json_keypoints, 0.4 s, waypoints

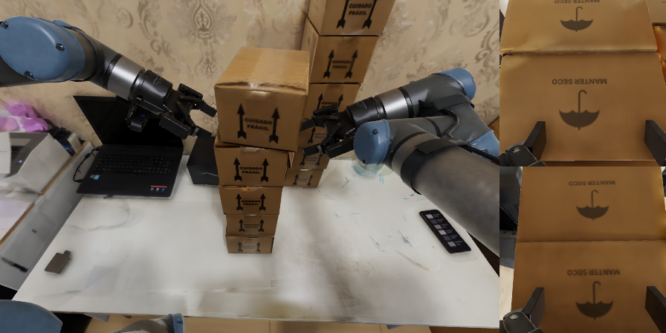R 431 -128 413, -3 90 -44, -100 -3 1, 88. L 440 80 443, 1 -82 -57, 100 1 0, 87. Camera 22 -21 745, 69 2 -72, 4 -100 0
{"right": {"points": [434.5, -236.2, 466.0, 485.1, -127.0, 413.1, 377.5, -129.9, 413.7]}, "left": {"points": [439.3, 178.5, 511.3, 494.0, 80.6, 442.8, 386.9, 79.1, 443.3]}}

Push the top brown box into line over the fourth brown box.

{"right": {"points": [428.4, -241.3, 503.9, 479.2, -132.0, 451.4, 371.7, -134.8, 451.5]}, "left": {"points": [444.3, 179.2, 532.3, 498.7, 81.3, 463.5, 391.6, 79.9, 464.2]}}
